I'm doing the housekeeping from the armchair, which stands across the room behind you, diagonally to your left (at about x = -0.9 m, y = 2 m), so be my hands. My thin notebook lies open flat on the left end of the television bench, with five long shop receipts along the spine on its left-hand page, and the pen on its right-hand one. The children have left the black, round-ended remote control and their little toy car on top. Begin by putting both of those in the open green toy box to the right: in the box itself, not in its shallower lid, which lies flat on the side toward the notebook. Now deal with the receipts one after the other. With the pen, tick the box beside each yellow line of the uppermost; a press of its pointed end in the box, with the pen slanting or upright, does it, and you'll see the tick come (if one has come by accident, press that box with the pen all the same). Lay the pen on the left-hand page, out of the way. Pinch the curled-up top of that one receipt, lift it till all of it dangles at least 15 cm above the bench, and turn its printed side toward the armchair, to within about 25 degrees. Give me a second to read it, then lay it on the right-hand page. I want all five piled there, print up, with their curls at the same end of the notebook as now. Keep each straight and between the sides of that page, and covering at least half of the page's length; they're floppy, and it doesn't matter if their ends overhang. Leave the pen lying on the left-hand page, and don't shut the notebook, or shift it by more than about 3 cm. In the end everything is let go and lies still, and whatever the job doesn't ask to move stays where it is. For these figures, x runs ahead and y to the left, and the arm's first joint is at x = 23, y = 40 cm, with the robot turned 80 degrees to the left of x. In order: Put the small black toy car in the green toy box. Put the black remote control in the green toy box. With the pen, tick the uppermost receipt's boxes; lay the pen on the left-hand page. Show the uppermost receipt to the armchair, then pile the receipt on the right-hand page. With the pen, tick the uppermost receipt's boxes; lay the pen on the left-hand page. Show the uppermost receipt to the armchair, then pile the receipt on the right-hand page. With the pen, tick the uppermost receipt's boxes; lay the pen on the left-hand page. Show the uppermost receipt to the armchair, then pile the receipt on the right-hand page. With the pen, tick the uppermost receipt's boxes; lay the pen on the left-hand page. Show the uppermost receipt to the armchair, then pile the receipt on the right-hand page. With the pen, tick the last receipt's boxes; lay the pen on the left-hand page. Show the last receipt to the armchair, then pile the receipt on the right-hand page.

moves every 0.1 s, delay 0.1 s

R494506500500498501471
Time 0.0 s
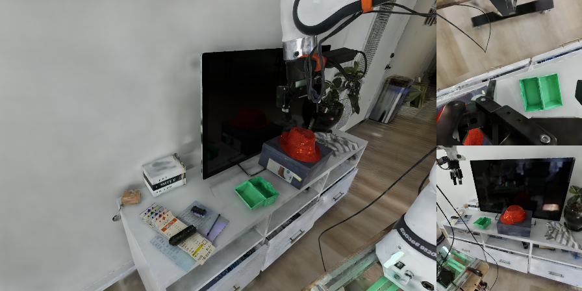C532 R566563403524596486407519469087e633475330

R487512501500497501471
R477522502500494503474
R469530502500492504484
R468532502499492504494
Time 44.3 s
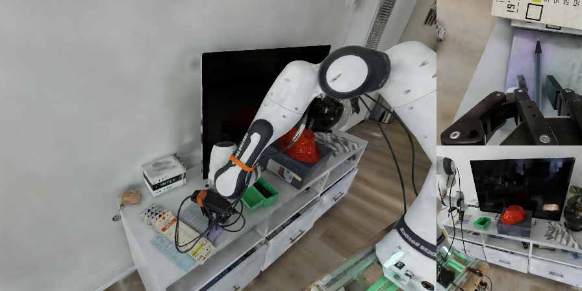C532 R503678390494598480410503544028e573522381

R498504507505499501500
R499503507505499501500
R499504506504499501500
R499504506504499501500
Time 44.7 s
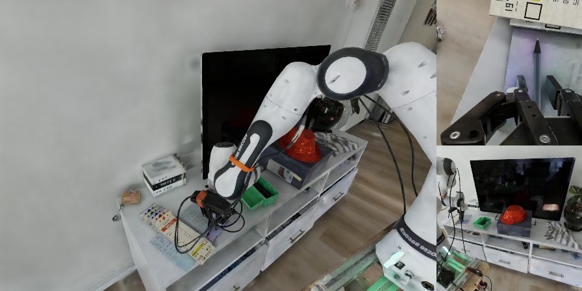C532 R502678391493598481410503544028e573523381

R500503504504499501500
R501503503503499500500
R502503501
R503503501
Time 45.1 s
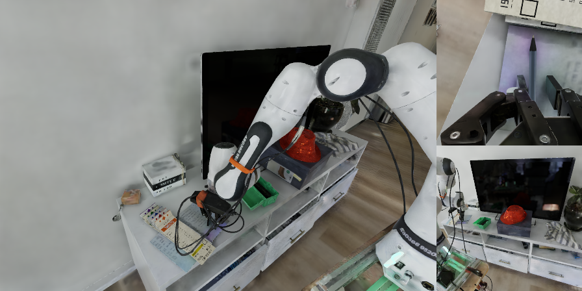C532 R502678392492598483410500543028e572523380

R503503501
R503503501
R503503501501500500472
R503503501501500500472
R504503500501500499475
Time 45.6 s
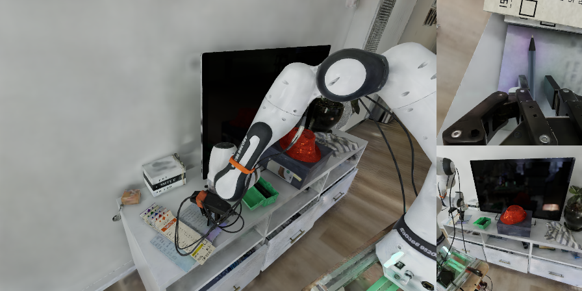C532 R501678392492598484410500543020e572523380

R504503500500500499485
R504503500500501499493
R504503500500501499493
R504503500500501499493
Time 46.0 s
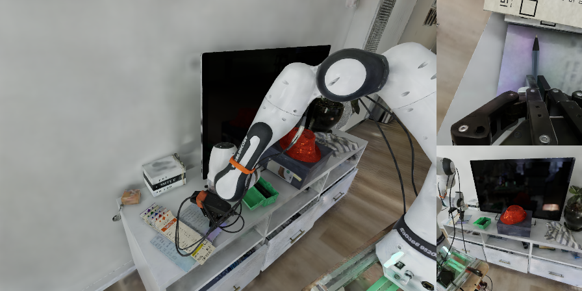C532 R501678392492598484409500542007e572523380

R504503500
R504503500
R504503500
R504503500
R504489500
R504475500
R504457500
R503440499500500500493
R502438495503493502493
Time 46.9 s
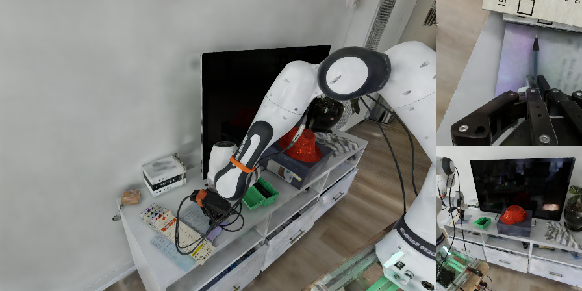C532 R501676393491598485410499543007e573521379

R501443490505487504493
R501457485507481505493
R500469483508478506493
R498478485510477507493
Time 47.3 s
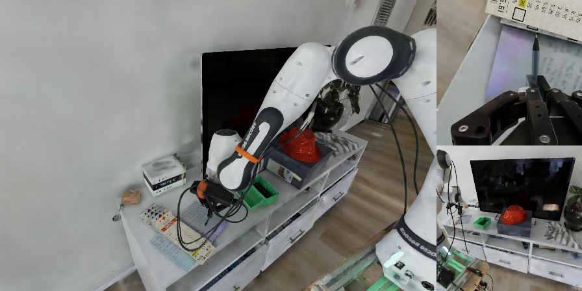C532 R498663392488599491405491529007e576512375

R497483487511476507493
R496485490511476507493
R496485491512476506493
R495484493513476506493
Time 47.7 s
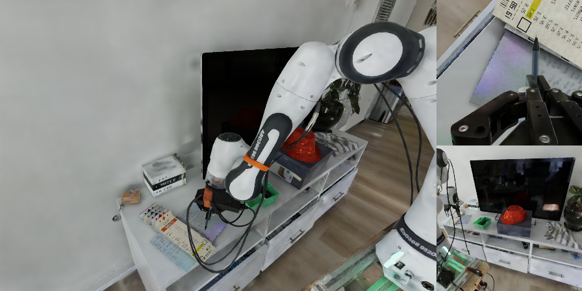C532 R496662388483599497402484508007e575511372

R494484493513476506493
R494484492513476505493
R494484492513477505493
R494484493514477504493
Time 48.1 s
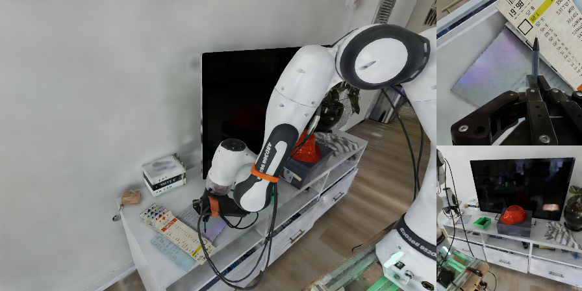C532 R493662386476597506405478479007e572511365

R493484493515477504493
R493485493515477503493
R492487492515477503493
R492489492515478502493
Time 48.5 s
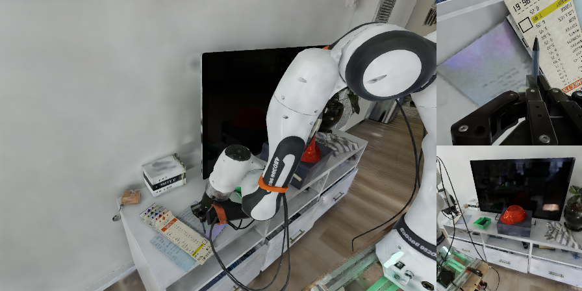C532 R491659383471595514413480454007e569511354

R491492493515478502493
R491494494516478501493
R491495494516478501493
R490498494517478501493
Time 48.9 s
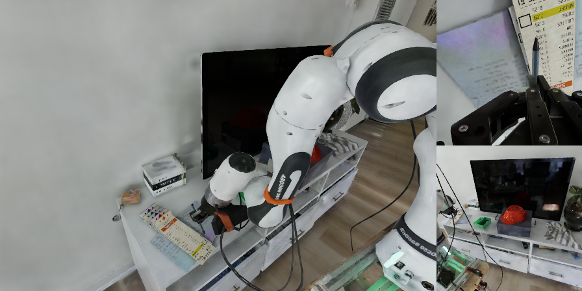C532 R488658381465591522426488434007e566513342

R490501494517479500493
R493502497512485500493
R496505500508491500493
R496506504504495500493
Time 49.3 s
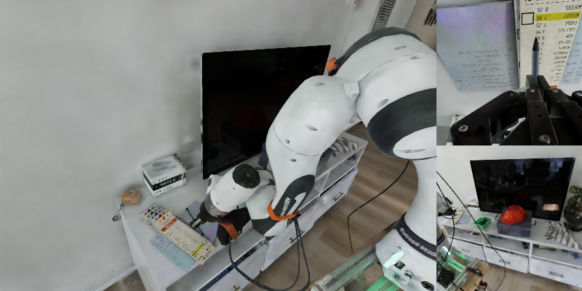C532 R487659378462588527438497422007e564517331

R496506506503497501493
R495506506502498501493
R494506505502498501493
R494505503
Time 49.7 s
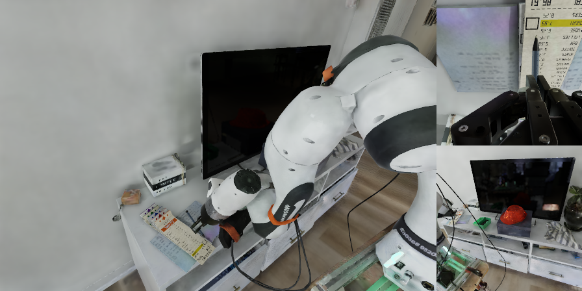C532 R487661378461588528441499420007e563520328

R494502503
R494500503
R495498503
R495497503
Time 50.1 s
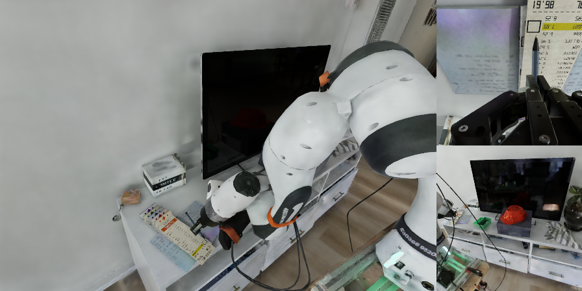C532 R487663379461588528442500419007e562522328

R496496503
R496496503
R497497502
R498498501
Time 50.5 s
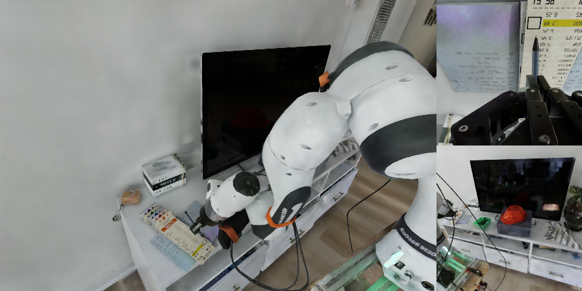C532 R486662379460587529441500419007e562522328

hold
hold
hold
hold
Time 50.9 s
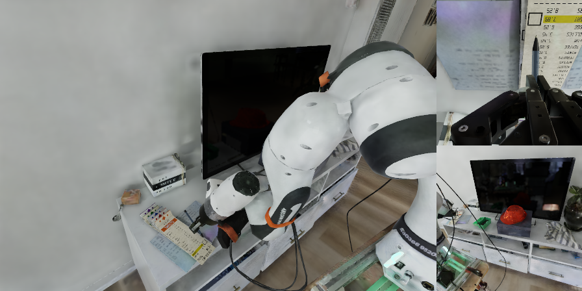C532 R485662379460587529441500419007e562523328

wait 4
R501506498
R501511498
R502512498
R501514499
R500513500
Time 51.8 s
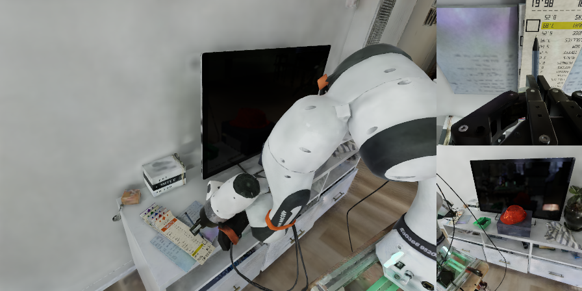C532 R486664378460587529441500419007e562524328

R499512501
R499511501
R498511501
R498511501
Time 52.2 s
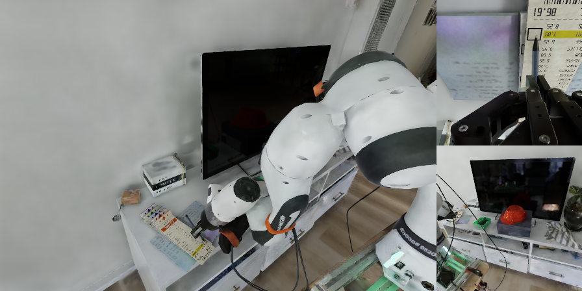C532 R487667378460587529441500419007e561526327

R498508501
R498506502
R498504502
R498504502
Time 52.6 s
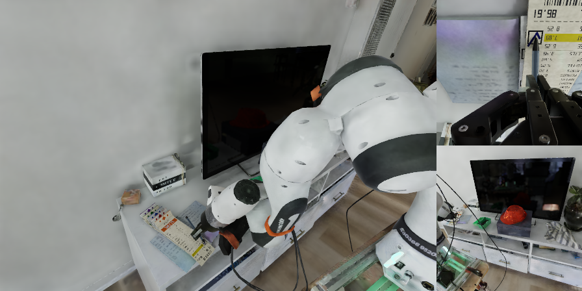C532 R487669378460587529441500419007e560528327

R498504502
R498504502
R498504502
R499504502
R499503502
R499492501
R498481501
R490478496496500494493
R483477491492500489493
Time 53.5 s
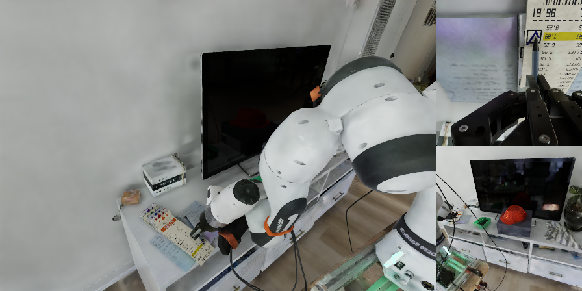C532 R486668378460587529442500419007e560527329

R477480486488500484493
R471479487487499482493
R469480489487499482493
R470485489487498481493
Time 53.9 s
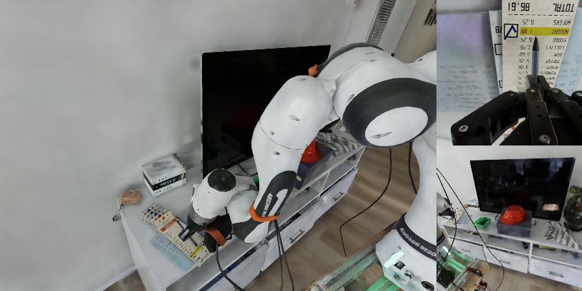C532 R477666372475595517440499420007e562521346

R471492486488498481493
R472498482487498481493
R473507481487498481493
R475516482487498480493
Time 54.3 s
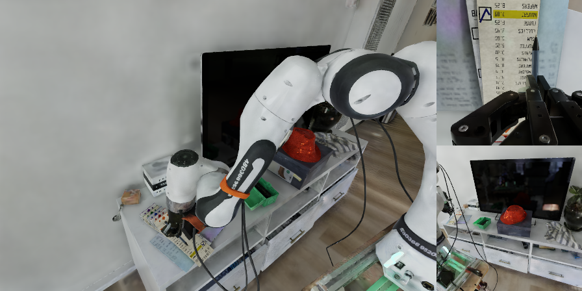C532 R470663368493600504441499420007e563524358

R482525489488499482493
R488529495490499486493
R493529500492499489493
R496525502495499492493
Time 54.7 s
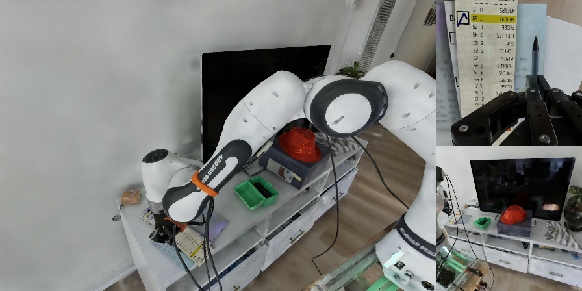C532 R466668365507600494441499419007e559535361

R497518501498499494493
R498512500499499496493
R499507498500499497493
R501505498500499497493
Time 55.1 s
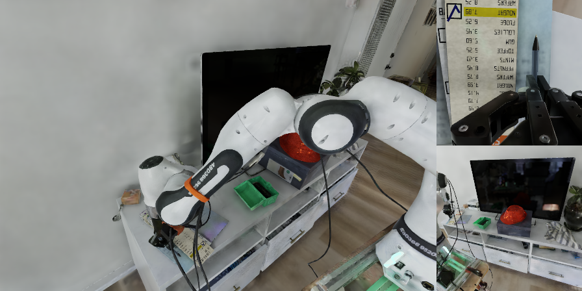C532 R465676365510599490440498420007e557545362

R502504499500499497493
R503504499500498497493
R503502499501498497493
R503500499501498497493
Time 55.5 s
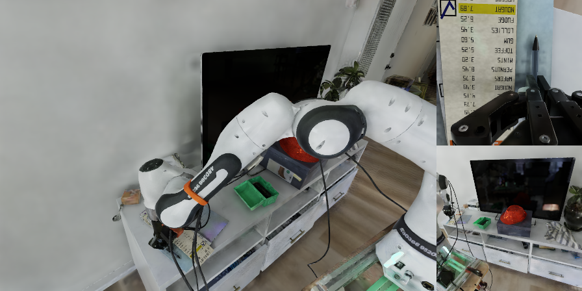C532 R464678365510599490440498420007e557548362

R503498499501499497493
R503498499501499497493
R504498499501499496493
R504498499501499496493
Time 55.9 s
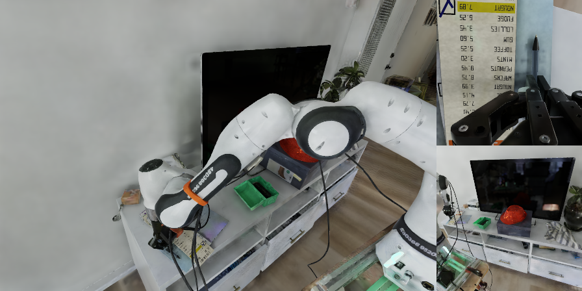C532 R464678365510599490441498420007e557548362

R503498499501499497493
R502499499
hold
R501499502
